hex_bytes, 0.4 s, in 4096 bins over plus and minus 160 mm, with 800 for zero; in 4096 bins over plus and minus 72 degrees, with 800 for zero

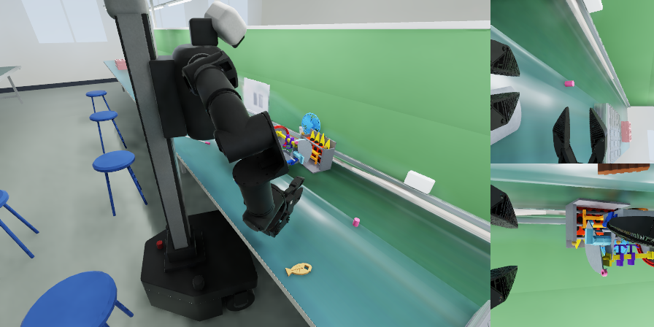R 220 520 711, 61 -4 79, -1 -100 -4, 45. L 152 549 844, 74 29 -61, -65 7 -76, 18. Camera 647, 0 51 86, 100 0 0

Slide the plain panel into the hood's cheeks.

800800800800800800833712A5E7C98A583577BCE8
